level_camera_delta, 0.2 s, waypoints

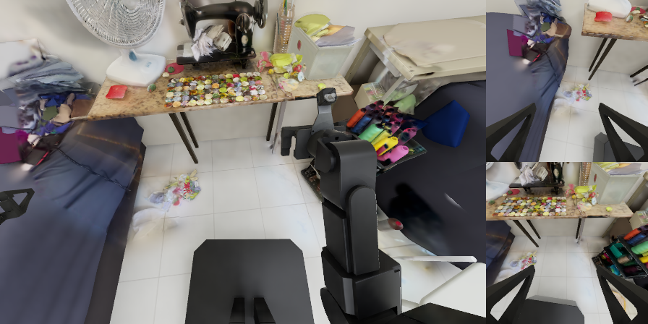R 152 330 278, -10 58 81, 99 1 12, 99. L -629 421 135, -22 61 76, 96 -1 28, 99. Base. Camera 500, 0 87 50, 100 0 0

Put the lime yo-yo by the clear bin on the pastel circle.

R500500500 L500500500500500500499 B509501497
